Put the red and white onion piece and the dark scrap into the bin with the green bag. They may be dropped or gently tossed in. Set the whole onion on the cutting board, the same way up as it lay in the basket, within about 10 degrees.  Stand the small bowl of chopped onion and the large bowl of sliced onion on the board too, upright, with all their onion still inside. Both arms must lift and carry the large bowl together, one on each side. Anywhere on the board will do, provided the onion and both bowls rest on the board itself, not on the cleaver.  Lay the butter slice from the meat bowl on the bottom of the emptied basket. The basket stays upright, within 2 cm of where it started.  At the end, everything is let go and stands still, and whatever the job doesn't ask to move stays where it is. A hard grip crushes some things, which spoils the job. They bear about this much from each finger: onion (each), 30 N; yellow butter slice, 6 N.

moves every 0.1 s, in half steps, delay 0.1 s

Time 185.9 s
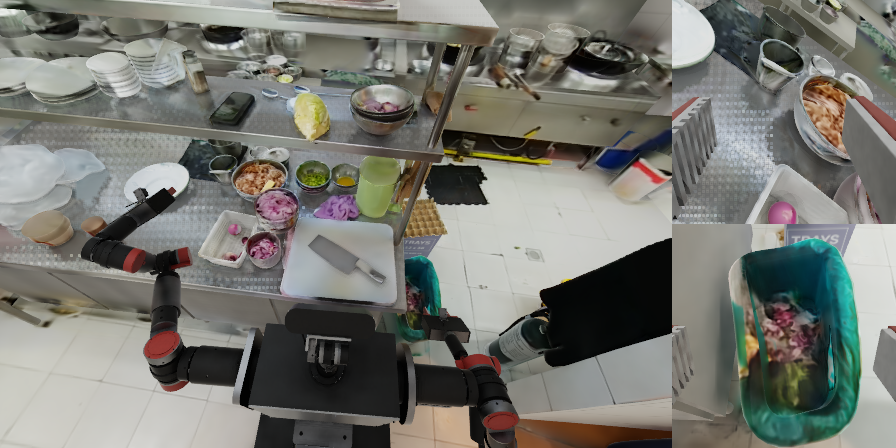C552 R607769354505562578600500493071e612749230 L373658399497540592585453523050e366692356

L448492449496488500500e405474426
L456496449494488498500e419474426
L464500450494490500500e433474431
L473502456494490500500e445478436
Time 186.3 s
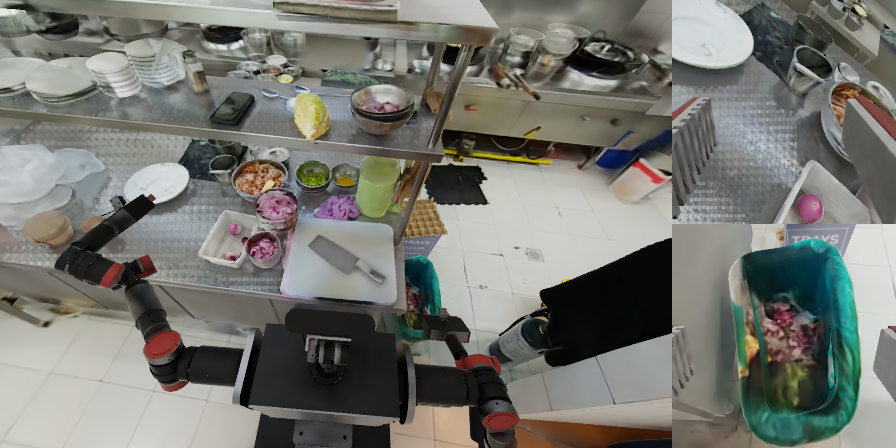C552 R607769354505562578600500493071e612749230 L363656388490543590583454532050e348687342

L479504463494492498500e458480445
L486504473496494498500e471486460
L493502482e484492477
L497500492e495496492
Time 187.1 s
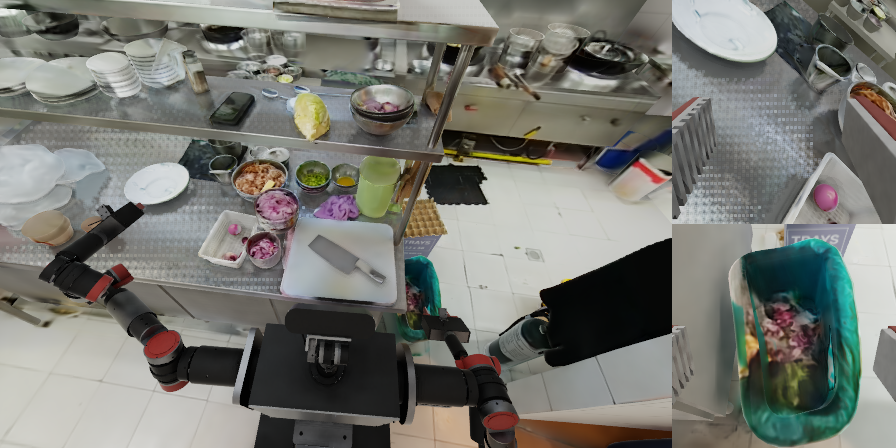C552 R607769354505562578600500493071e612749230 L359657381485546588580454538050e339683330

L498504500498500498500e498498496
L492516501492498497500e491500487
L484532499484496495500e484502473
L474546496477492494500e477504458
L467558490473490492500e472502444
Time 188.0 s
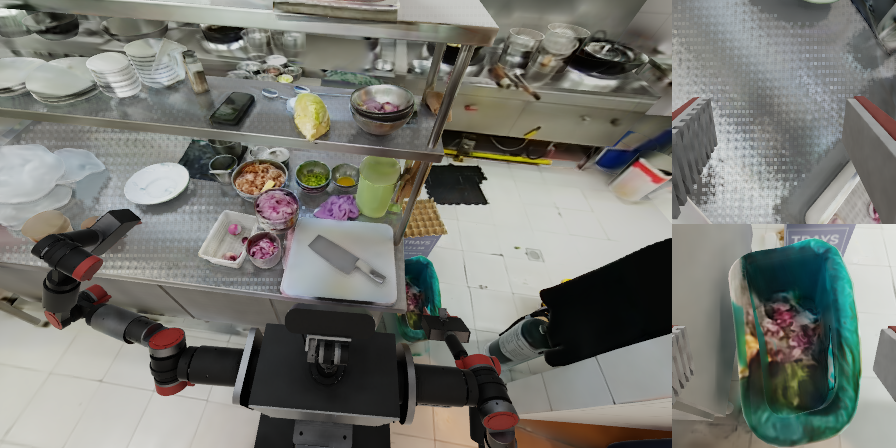C552 R607769354505562578600500493071e612749230 L348675377484573566569460560050e331680313

L471550462463476483500e488434421
L480536465463474483500e501414432
L490522473465474484500e514398447
L505508484469472486500e528388464
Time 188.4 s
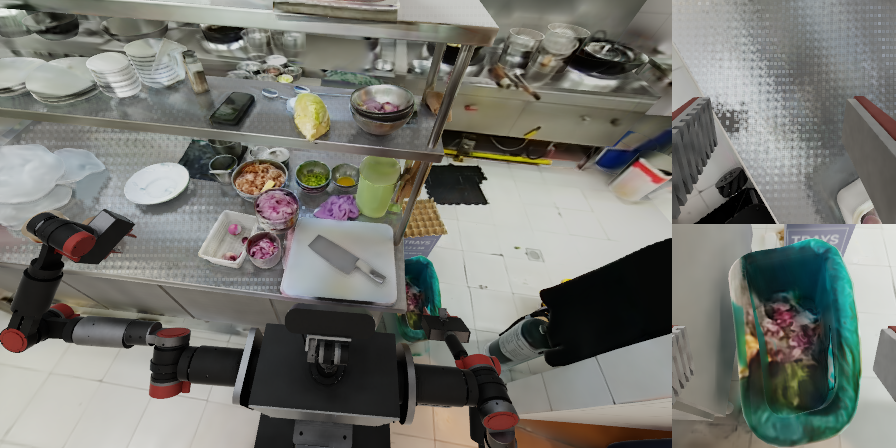C552 R607769354505562578600500493071e612749230 L343684370486590542552471580050e330666298

L522496498473472488500e543380487
L541490519477474492500e559380512
L559492538481476493500e573384537
L576498555483480493500e584396558
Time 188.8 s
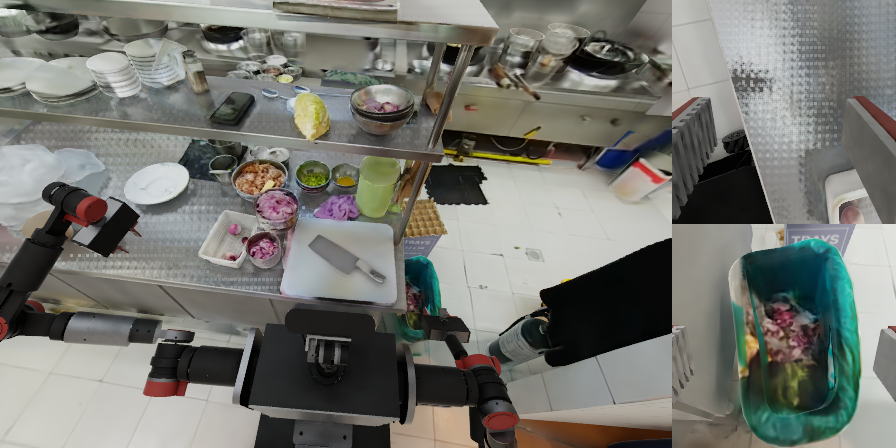C552 R607769354505562578600500493071e612749230 L351683373488597520530484594050e342640298

L595506568486484495500e594412578
L612518576488488497500e603430591
L624534582488492495500e605450599
L630548579488494495500e605470601
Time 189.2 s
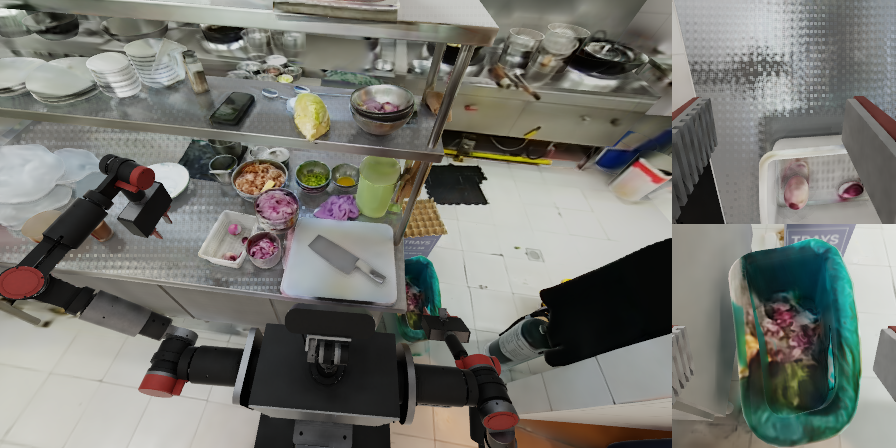C552 R607769354505562578600500493071e612749230 L373686389491599511520491598050e361625314

L635560571490496495500e603488595
L634566559491500493500e594502586
L626568547491502493500e586512576
L611566534491500493500e575518565
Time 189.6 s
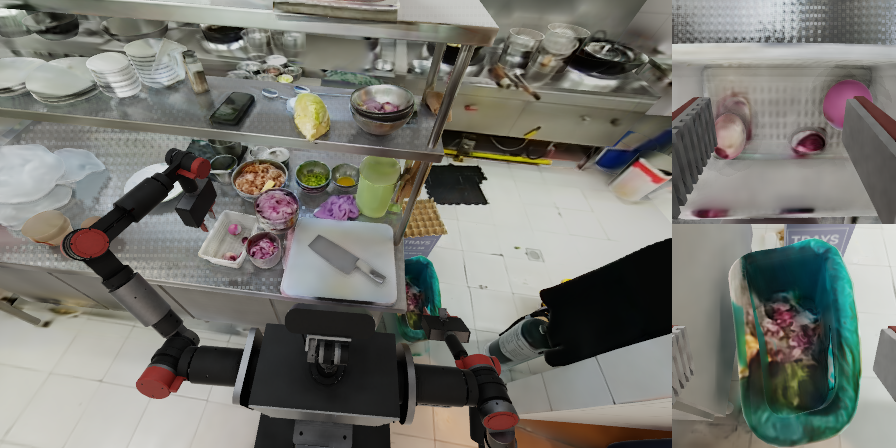C552 R607769354505562578600500493071e612749230 L401699402496600505518496598050e380623332

L592558522492500495500e560520552
L569544513494502496500e545518537
L541526507e525510520
L514510503e509504507
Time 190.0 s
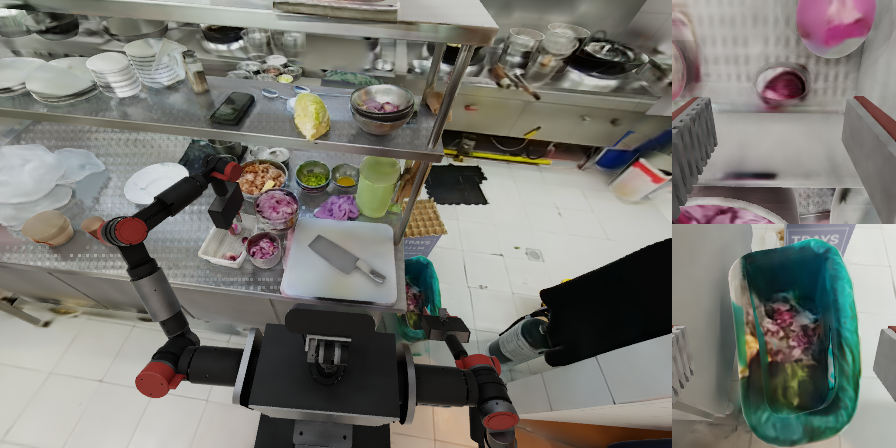C552 R607769354505562578600500493071e612749230 L415707406499600501518499598050e390626340

hold
hold
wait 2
L500512498
L500524498
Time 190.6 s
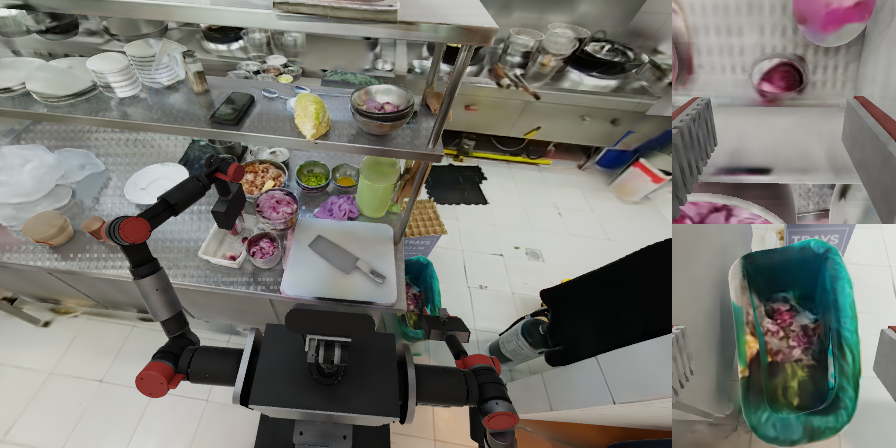C552 R607769354505562578600500493071e612749230 L416708406499600501518499598050e391626341

L500516500
L500516500e482512507
L500524498e479516510
L500520498
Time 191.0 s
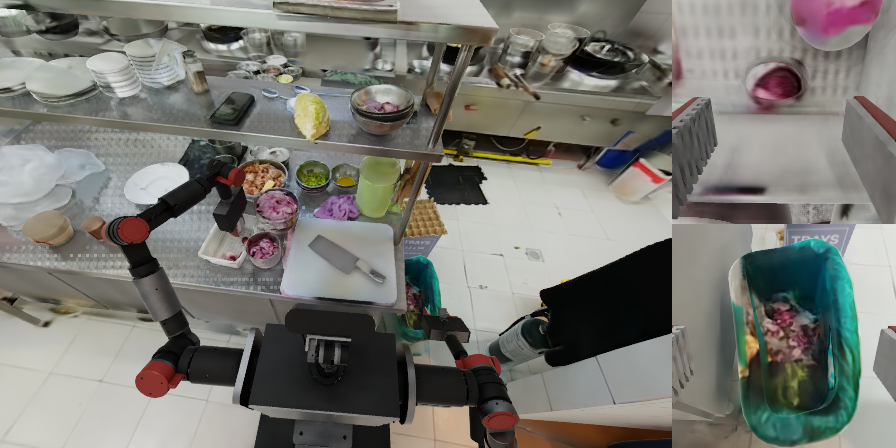C552 R607769354505562578600500493071e612749230 L416712406499600501518499598050e389628342

L500518500
L500524500
L500518500
L500518500
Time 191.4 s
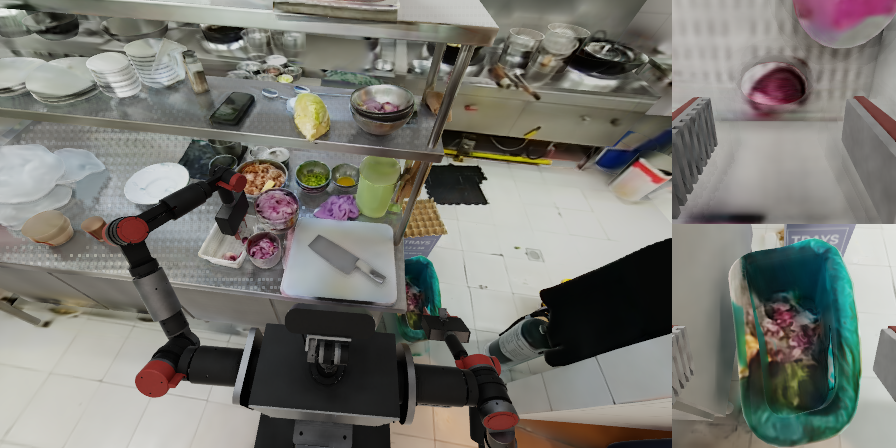C552 R607769354505562578600500493071e612749230 L417717406500600501519499598050e388629343

L500524500
L500518498
L500518498
L500524500
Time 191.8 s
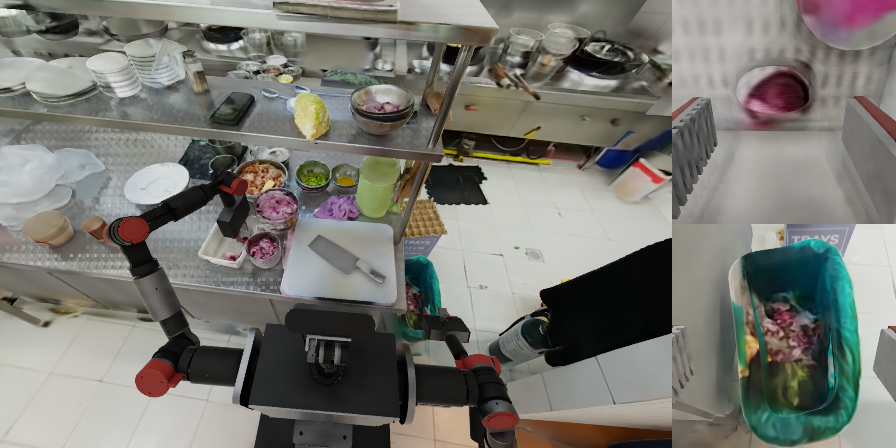C552 R607769354505562578600500493071e612749230 L417721406500600501519499598050e387630344

L500516500
L500516500
L500524500
L498518500
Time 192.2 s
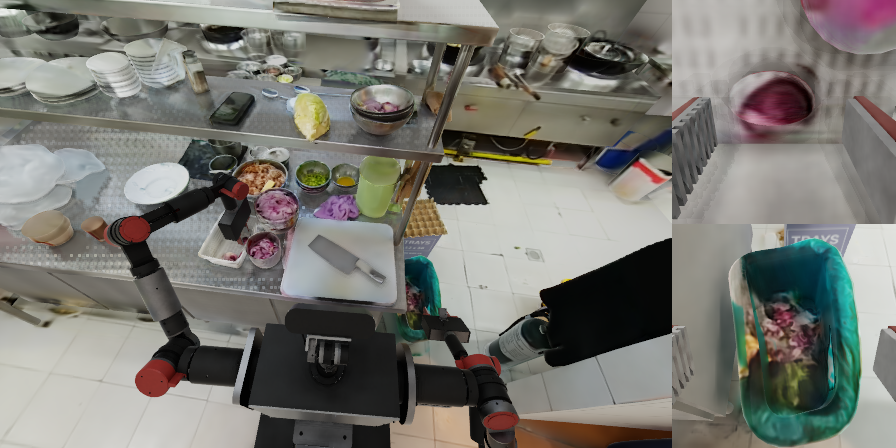C552 R607769354505562578600500493071e612749230 L417725406500600501519499598050e387631345

L498516500
L500520500
L500516500
L500512500
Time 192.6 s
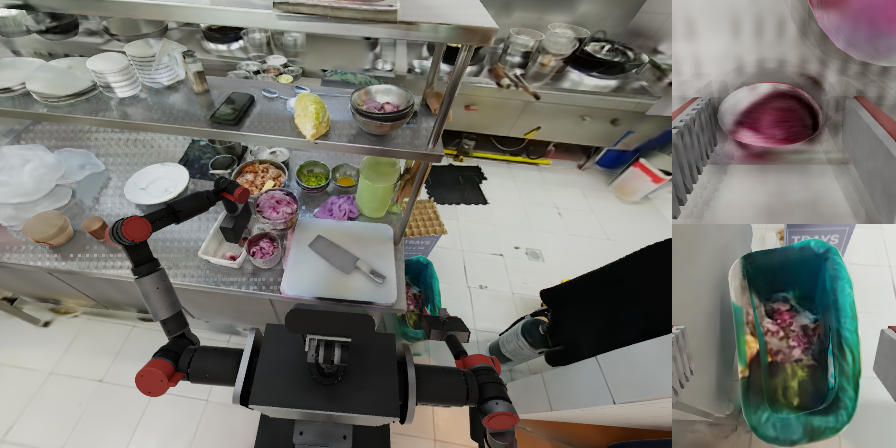C552 R607769354505562578600500493071e612749230 L417729406500600501519499598050e387632346

L500506500500500498495
L500502500500500500495
L500500500500500500492
L500500500500500500492
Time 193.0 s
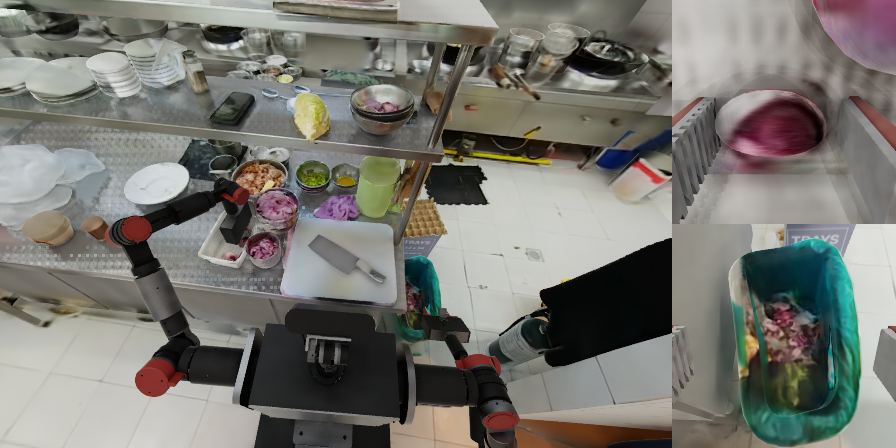C552 R607769354505562578600500493071e612749230 L417730406500600501518499598045e387633346

L500500500500500500492
L500500500500500500492
L500500500500500500492
L500500500500500500492
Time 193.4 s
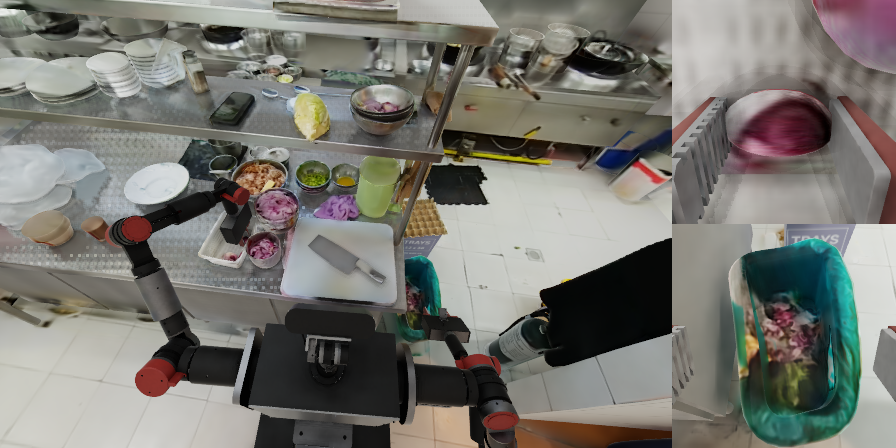C552 R607769354505562578600500493071e612749230 L417730406500600501519499598038e387633346

L500500500500500500495
L500500500500500500506
L500474500
L500446500
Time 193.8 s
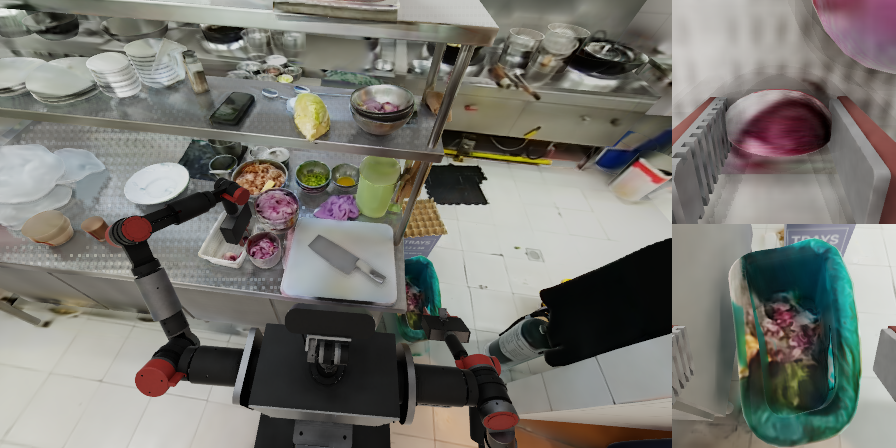C552 R607769354505562578600500493071e612749230 L416729406500600500518500598038e387632346

L500418500
L500400500
L507394489508500499500
L515394479514500499500
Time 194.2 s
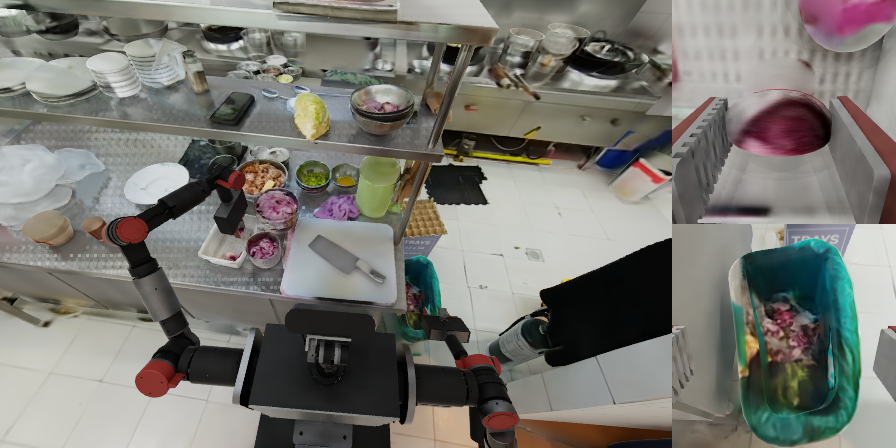C552 R607769354505562578600500493071e612749230 L416712405500600501518499598038e388628341

L524406464514502499500
L531420452514500499500e482462439
L518456469508500499500e486482465
L503486492
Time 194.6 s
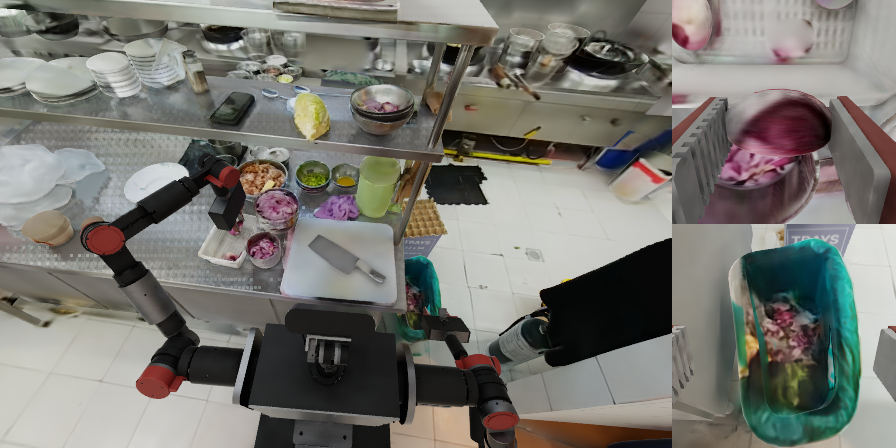C552 R607769354505562578600500493071e612749230 L422694398501599511518489598038e386620331

hold
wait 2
L512500503500504502500e508500503
L544502505502512506500e531500516
L590508504505524510500e560504528
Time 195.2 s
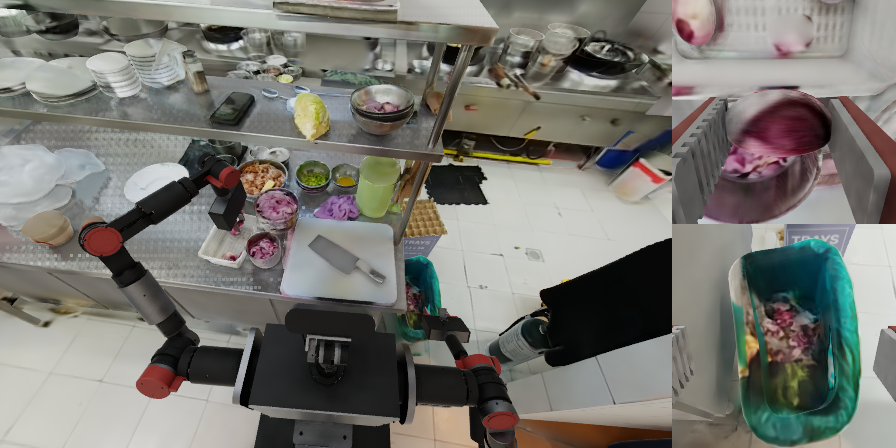C552 R607769354505562578600500493071e612749230 L425693398499599512522488597038e390620332

L636516496503536514500e589510540
L675532478501544514500e612522546
L699552450497550510500e622534548
L707566419492552507500e625546541
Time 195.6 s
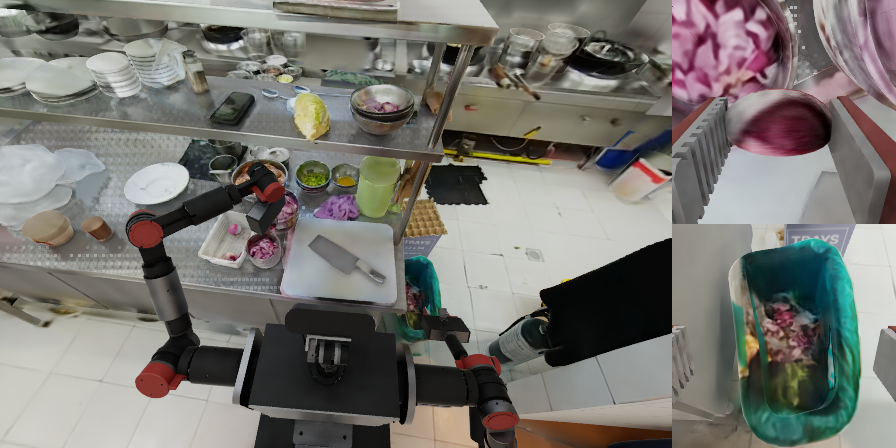C552 R607769354505562578600500493071e612749230 L461699393495599514552490585038e409624339

L701574392488552503500e623556534
L680574375484548499500e612560524
L648564373482540497500e595558515
L607548390484530497500e571548507
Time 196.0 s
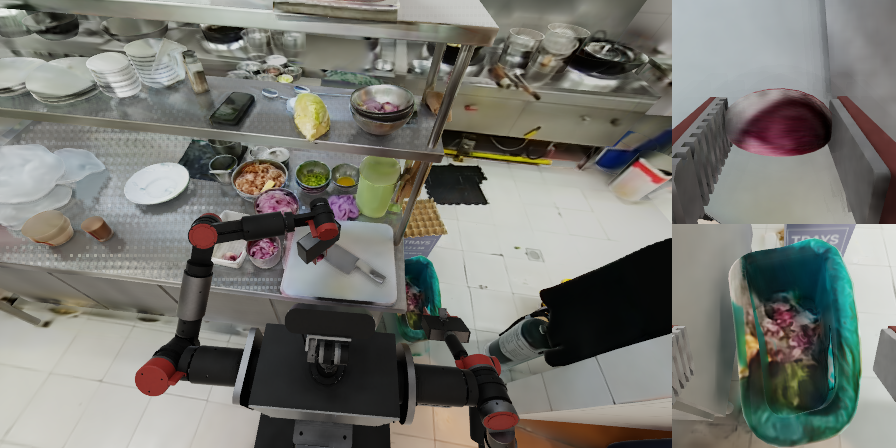C552 R607769354505562578600500493071e612749230 L495712372499600507576497565038e430633345

L561530430490518497500e542530503
L522512472496508498500e514512501
L504502496
hold
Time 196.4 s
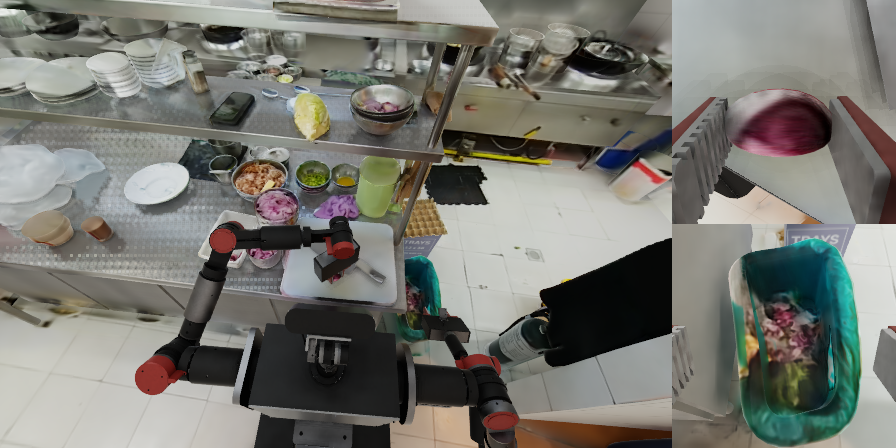C552 R607769354505562578600500493071e612749230 L506717360500600501583499556038e438639346

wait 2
L500510500
L500520500
L500522500
L500522500
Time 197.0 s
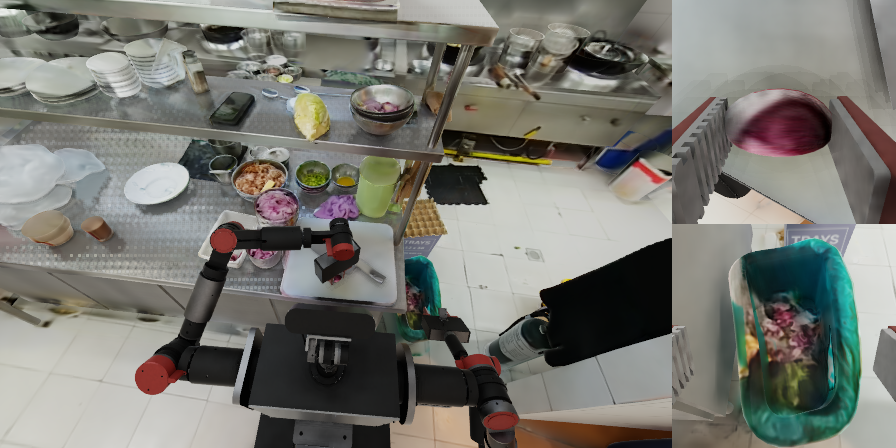C552 R607769354505562578600500493071e612749230 L507720360501600501583499556038e438640346

L500520500
L500518500
L500514500
L500510500
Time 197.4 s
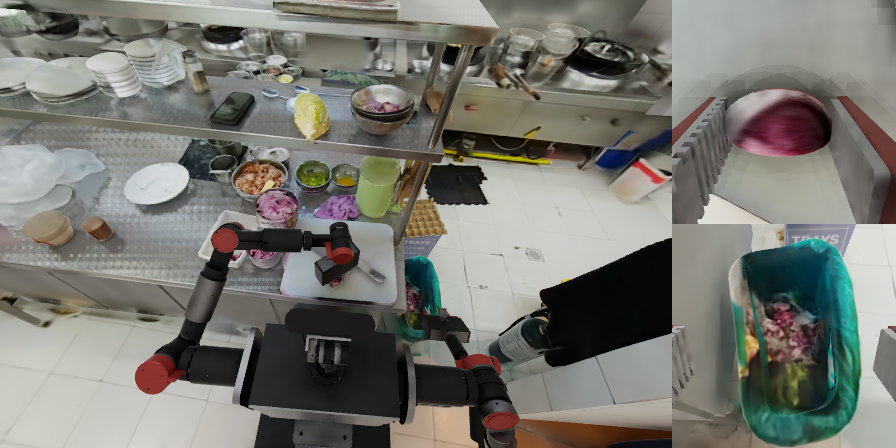C552 R607769354505562578600500493071e612749230 L507723360501600501583499556038e438641347

L500504500500500500514
L500502500500500500514
L500500500500500500508
hold
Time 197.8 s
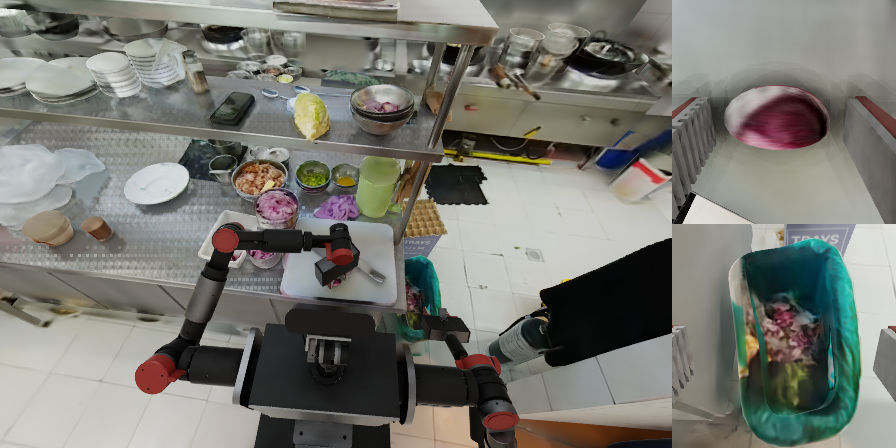C552 R607769354505562578600500493071e613749231 L507724360501600501583499556051e438641347

hold
hold
R502476498500492500479 L500486500
R506454494498482498479 L500472500
R509426491498472496487 L498456502500500500495
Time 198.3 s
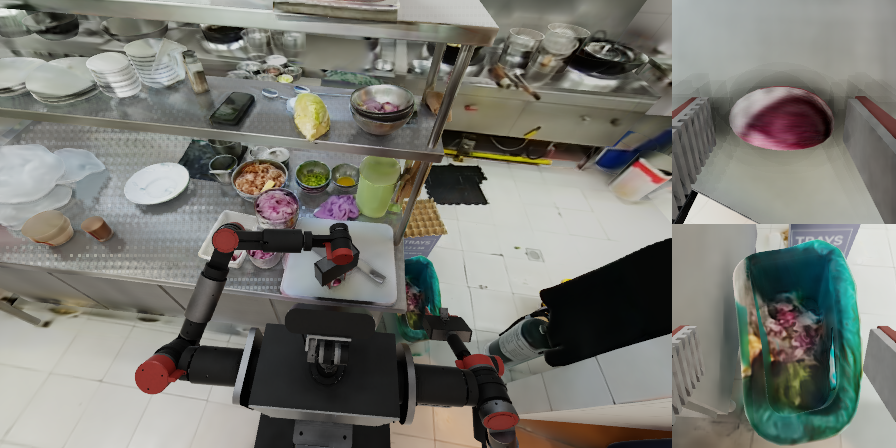C552 R607766354502562578600500497058e618747232 L507723360500600500583499556051e438641347

R511406489498464494500 L496442502500500500495
R513398487500462494500 L488438503500500500495
R513400487500462494500 L482440503
R511400485498462494500 L474438506
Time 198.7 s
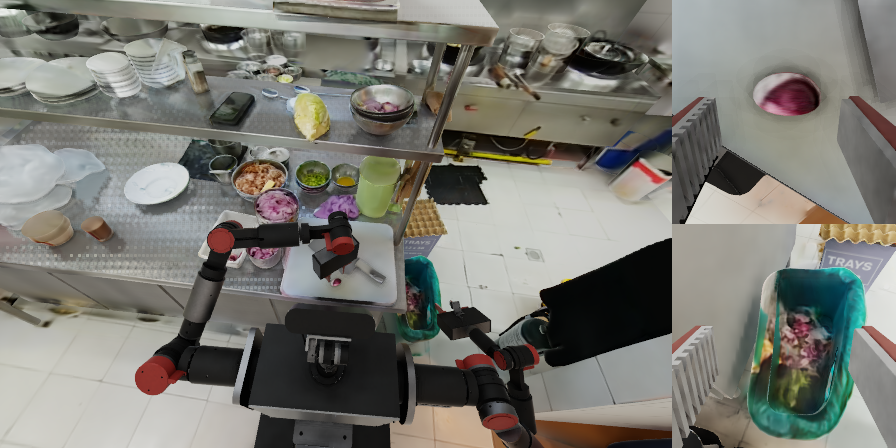C552 R609746352484563576597497523051e642737240 L505711361500600500583500556046e437637345

R511400485498464494500 L468438508
R511412489498468496500 L467446510
R509426491498472496500 L467454508
R506460494500486498500 L480474505
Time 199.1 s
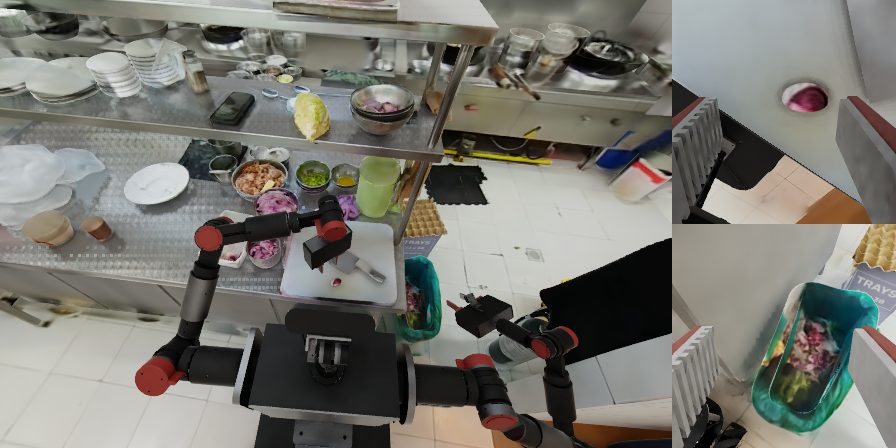C552 R611728349468566568588495547051e658722247 L498699362500600500583500556045e432633343

R502488498 L496492502
hold
hold
hold
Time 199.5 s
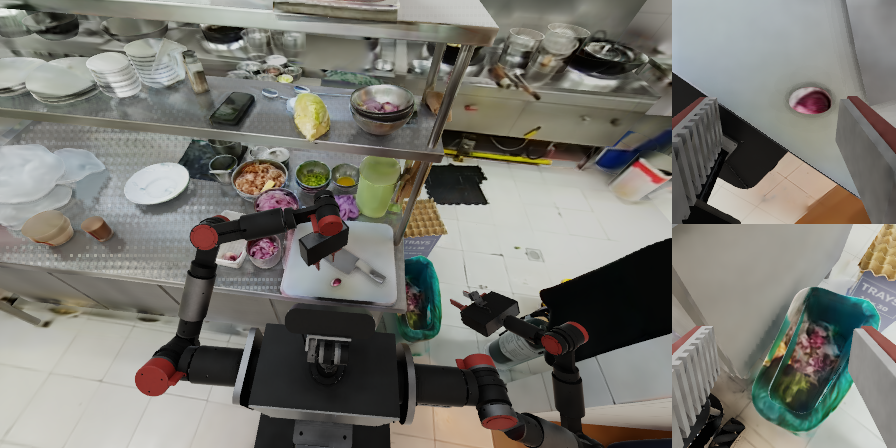C552 R612724348465566567586495550051e661719249 L497697363500600500582500557045e429631343

hold
L487500511502496502500e492496499
L453498541508486505500e470486498
L405494577517474507500e440474496
L359492600521464511500e409464490
L319494603521458513500e391464484
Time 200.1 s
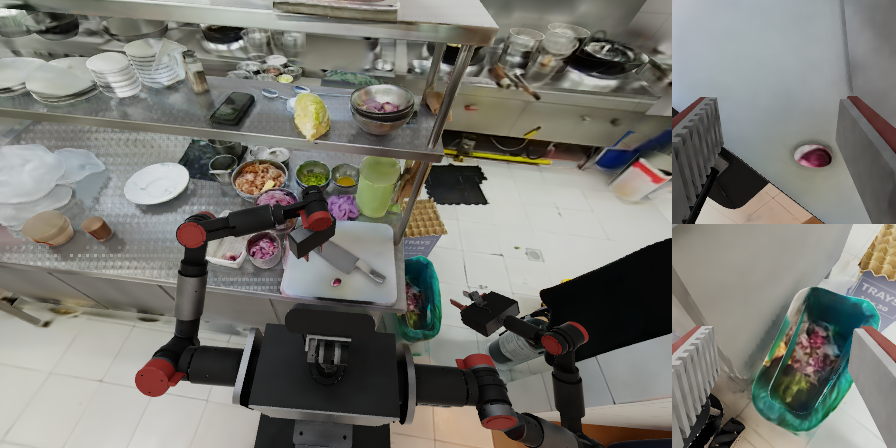C552 R612724348465566567586495550051e661719249 L478696377494599510572498569045e418627342

L292502587517454511500e376468477
L280514562511452509500e372476469
L288528529505454508500e375486465
L311540499498458502500e385498464
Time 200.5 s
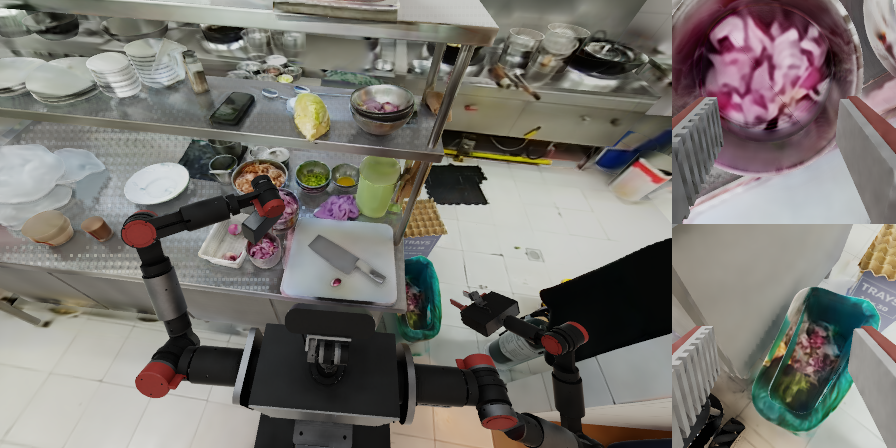C552 R612724348465566567586495550051e661719249 L439699389483597514549496587045e397623337

L348544479494466498500e399506465
L394540471494476498500e426508473
L442526480496486498500e457506483
L479510491e483502493
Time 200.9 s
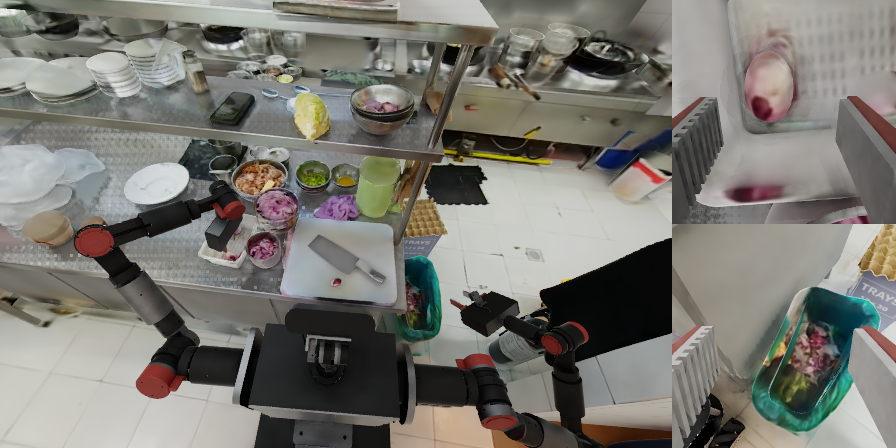C552 R612724348465566567586495550051e661719249 L410708386479598506528500596045e379623331

L496502498
hold
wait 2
Re504494502
R504498502496500500500e508484503
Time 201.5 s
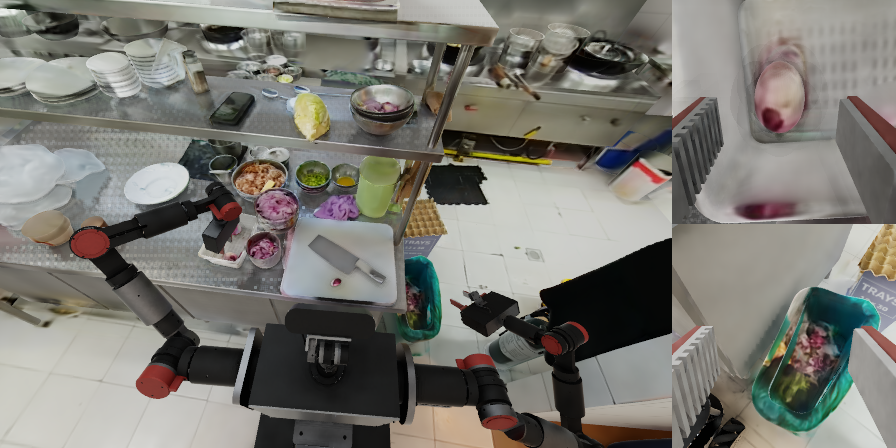C552 R612724348465566567586495550051e661718249 L409708385480598505527500596045e377623331

R510496501494500498500e517472507
R516494501492500497500e521462507
R518492503490500497500e525450510
R522488504488502495500e527436514
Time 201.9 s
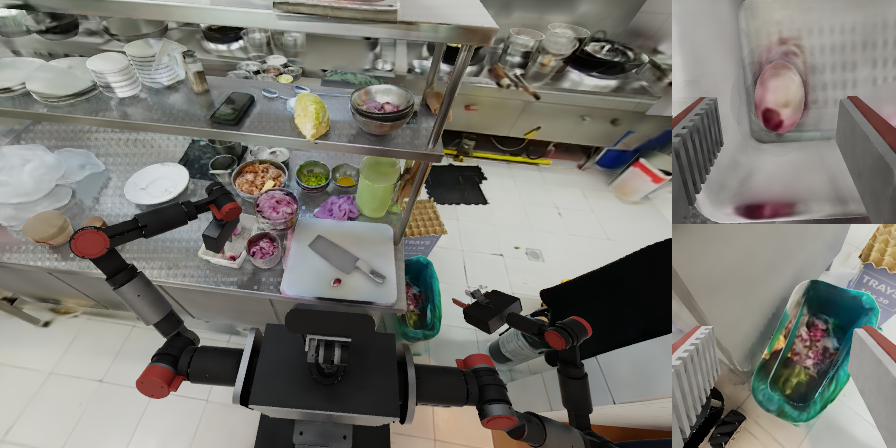C552 R614723349466569564586496550051e664712250 L409708385480598505527500596045e377623331

R523484506486502495500e529424518
R523478510484502495500e528414524
R521474513483504493500e526404530
R517468517483504491500e521396537
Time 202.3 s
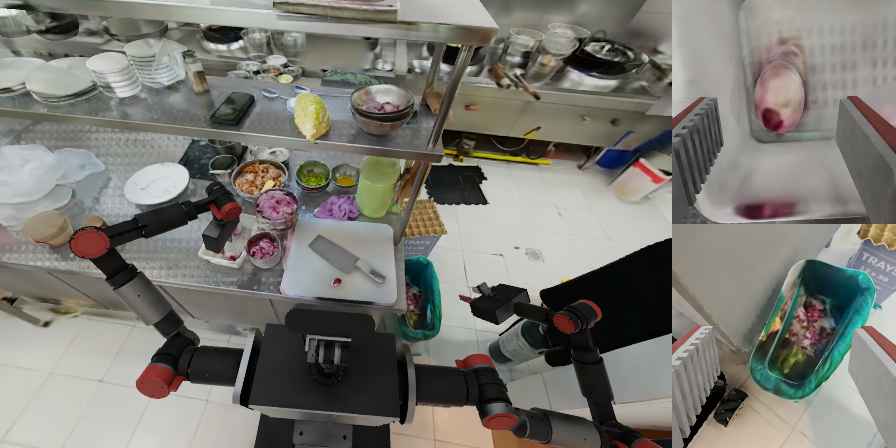C552 R619719350470577556587498549051e670696255 L409708385480598506527500596045e377623331

R512466521481504491500e513388545
R504462526481504491500e506384554
R494458528481502491500e494380561
R486450535483504489500e483378567
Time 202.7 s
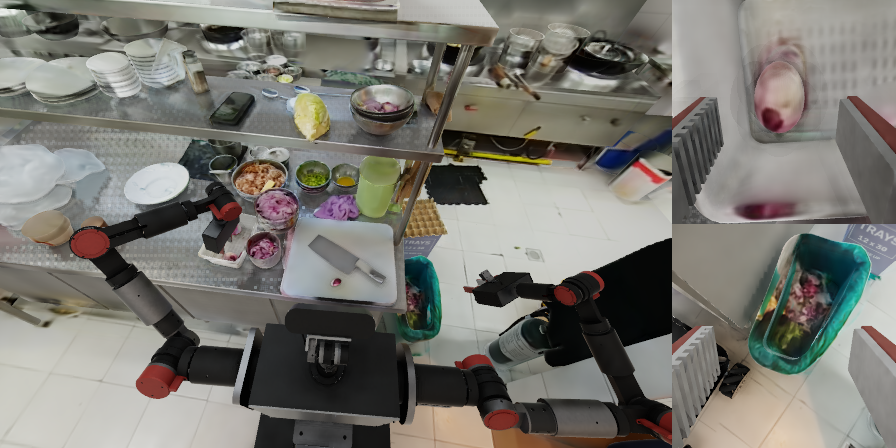C552 R621710356477586545589499546051e671670267 L409708385480598506527500596045e377623331

R471454540481504489500e469380576
R457456543483504489500e456382583
R443458544483502489500e442390586
R429462545485502491500e428398589
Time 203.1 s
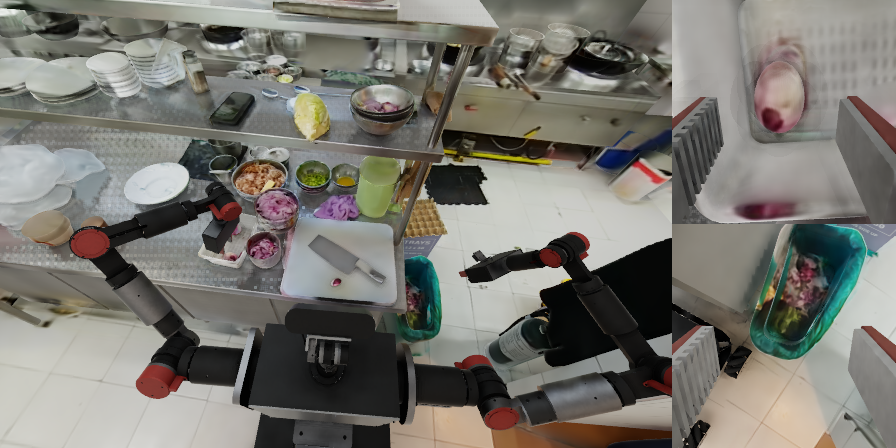C552 R615702364484592536590499543051e664648281 L409708385480598506527500596045e377623331

R413468546485502491500e414408590
R399476545485500489500e402418593
R387486540487498491500e392430592
R376494531487498491500e386444584
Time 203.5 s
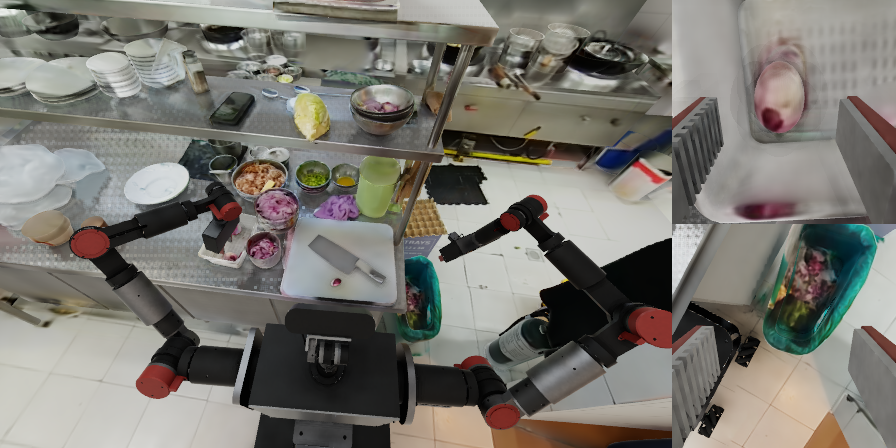C552 R596695373491596526591497542051e646630299 L409708385480598506527500596045e377623331

R367504523487498491500e379458581
R361514516489496493500e375470573
R358522506490496495500e374482563
R357528496488494495500e374494557
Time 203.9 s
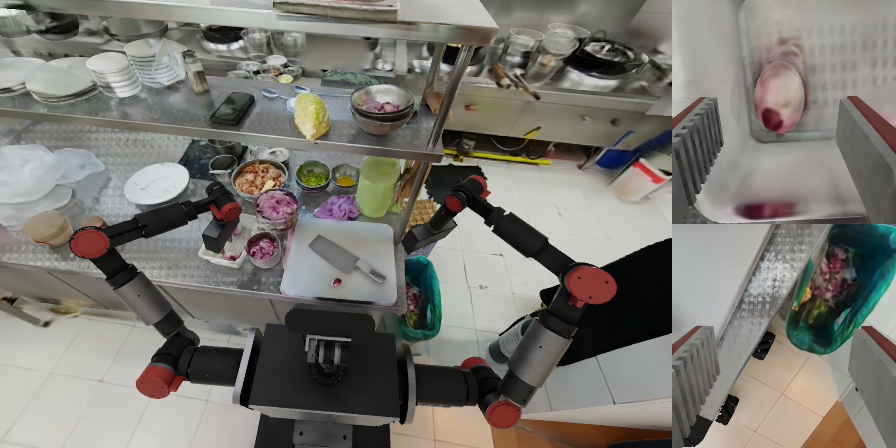C552 R568696378496598518590496543051e621621315 L409708385480598506527500596045e377623331

R361536486488494495500e375504549
R364542475490494497500e382510538
R372544469490494497500e390516528
R381544462490494497500e395522521
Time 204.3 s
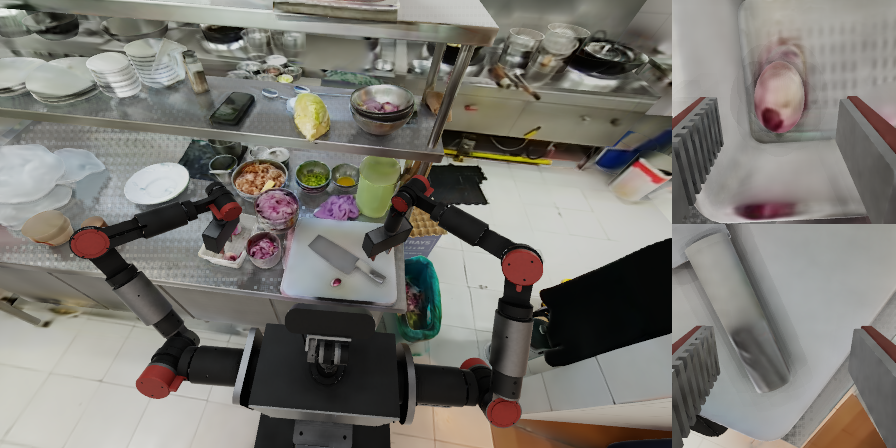C552 R536704374499600509588497547051e594622325 L409708385480598506527500596045e377623331

R391544458492494499500e407524515
R403540457492494499500e418524510
R417538458492494499500e426524505
R431534461492494499500e440522502
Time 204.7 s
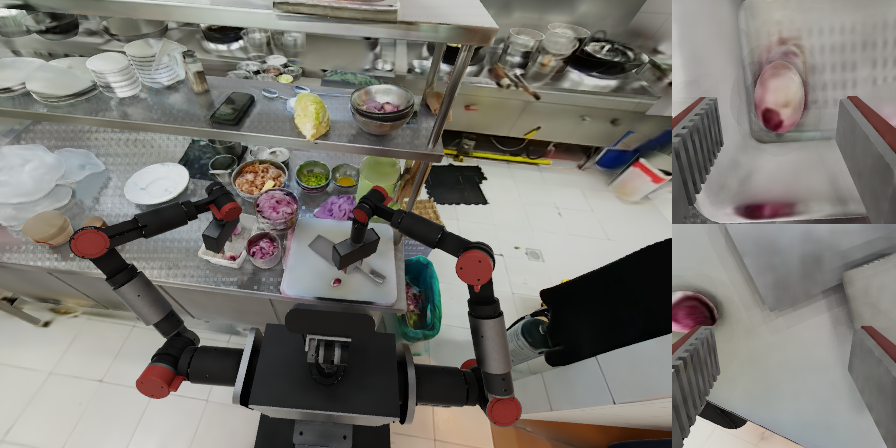C552 R516712365500600503586499550051e576627327 L409708385480598506527500596045e377623331

R445526466494496498500e454518501
R462520475e468514500
R479512485e482508499
R492504495e492504501
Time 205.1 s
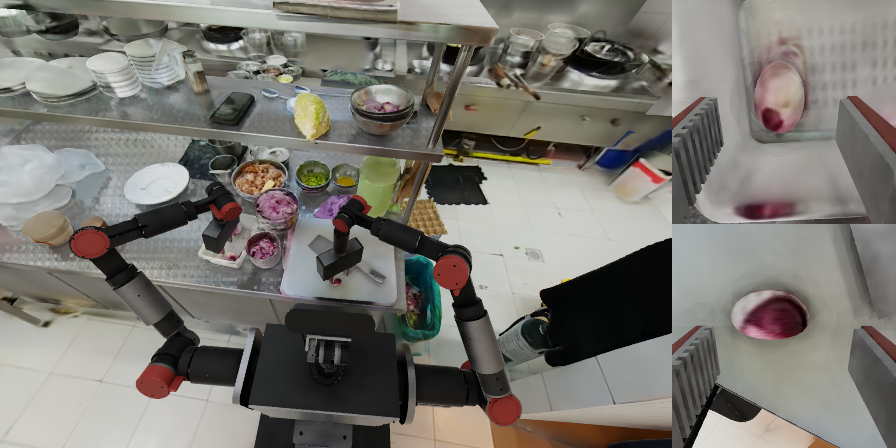C552 R508716360501600500586499552051e569630327 L409708385480598506527500596045e377623331

R496502498
hold
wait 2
R498506500 L500512502
R496512502 L498524502500502500500
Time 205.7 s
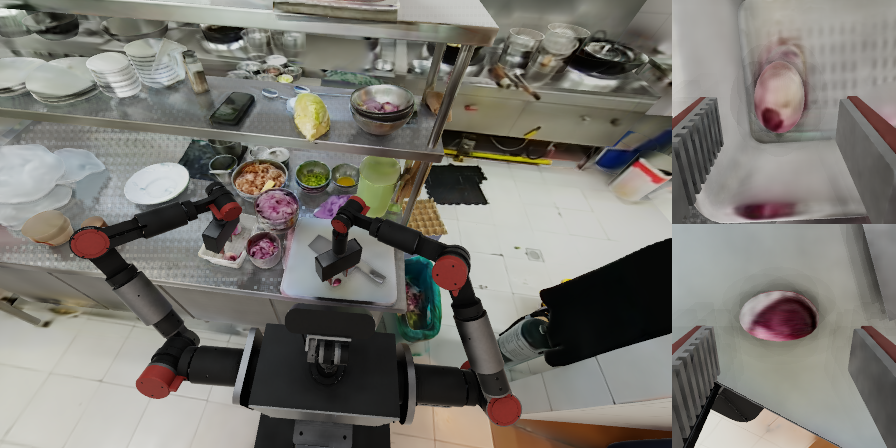C552 R508717360501600500586499552051e568630328 L409709385480598506527500596045e377623331

R498514502 L498526500
R498516502 L500526500
R498514504e503516516 L500528500
R498514502e505516516 L498528500500502500500
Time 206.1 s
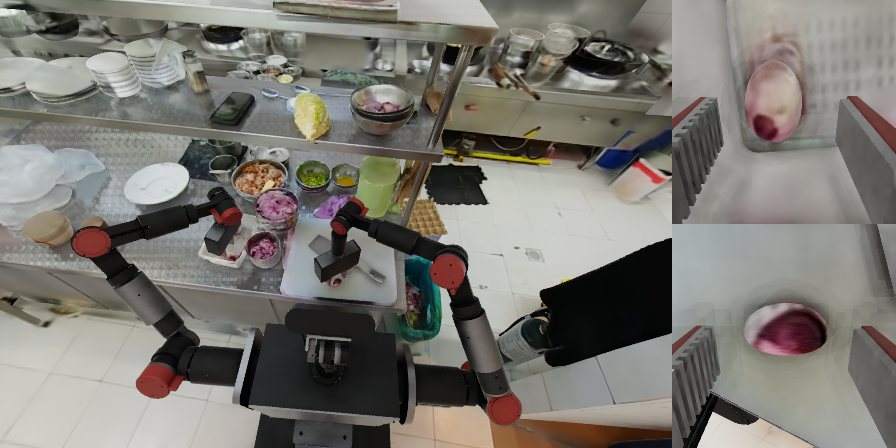C552 R507720361500600501586499552051e568632329 L409714386480598507528499596045e376625332

R498514500 L498528500
R498514500 L500528500
R498516500 L500528500
R500516500 L500528500
